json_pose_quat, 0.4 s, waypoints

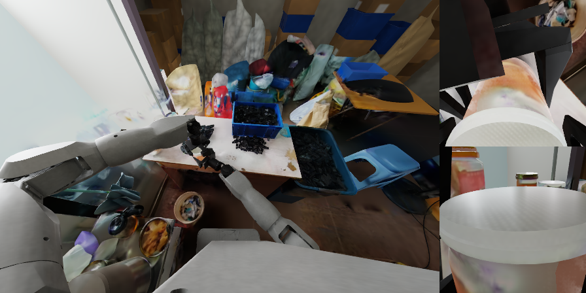R 566 196 58, 59 81 1, 81 -59 1, 82. L 556 191 106, -2 0 -100, -62 78 1, 89. Camera 158 58 715, 57 1 -82, 0 -100 -1
{"right": {"position": [0.566, 0.196, 0.058], "rotation": [0.319, -0.626, -0.323, -0.634], "gripper": 0.082}, "left": {"position": [0.556, 0.191, 0.106], "rotation": [0.009, 0.330, -0.944, -0.001], "gripper": 0.089}}

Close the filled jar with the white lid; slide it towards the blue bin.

{"right": {"position": [0.570, 0.193, 0.056], "rotation": [0.318, -0.629, -0.314, -0.636], "gripper": 0.068}, "left": {"position": [0.578, 0.271, 0.167], "rotation": [0.004, 0.329, -0.944, -0.002], "gripper": 0.090}}
